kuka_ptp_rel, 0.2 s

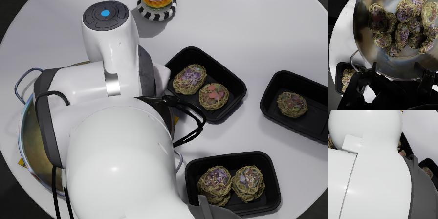R joints -5 25 -15 -110 5 133 77, 583 -206 153, -4 -3 -100, 99 -14 -3, 88. Camera 141 -13 1105, 40 -25 -88, -53 -85 0

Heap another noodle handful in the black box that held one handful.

PTP_REL {A1 -0.05, A2 -0.88, A3 1.50, A4 -2.36, A5 -0.56, A6 1.67, A7 -6.33}
GRIP(88.0)
